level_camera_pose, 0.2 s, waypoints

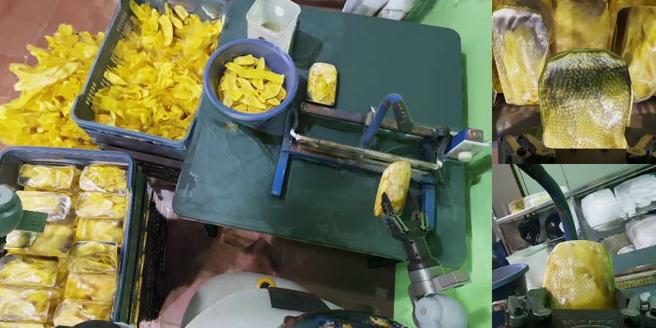R 370 873 232, -19 8 98, 93 35 15, 73. L -623 932 147, -50 86 3, -6 0 -100, 85. Camera 1027, 0 94 33, 100 0 0
R593718308481508598593535515073 L344733287450586503494500400085

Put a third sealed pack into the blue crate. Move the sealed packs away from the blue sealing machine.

R561722319453510588585533542051 L344733287450586503494500400062
